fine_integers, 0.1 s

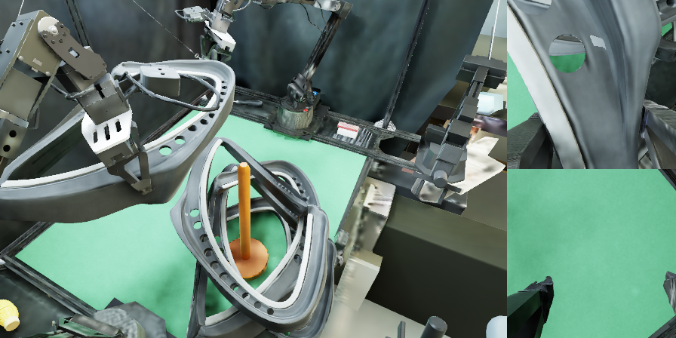R 196 -214 305, 30 38 -87, 79 -62 0, 75. L -22 293 383, -25 -14 -96, -79 60 12, 54. Camera -335 523 723, 34 -65 -68, -89 -47 1
19646,-21367,30474,-25574,-12425,-6641,7468,-2218,29257,38277,12791,-25434,201,5412

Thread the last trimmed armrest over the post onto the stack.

19642,-21371,30452,-25574,-12424,-6646,7550,-5705,28635,39055,12870,-25480,96,1400
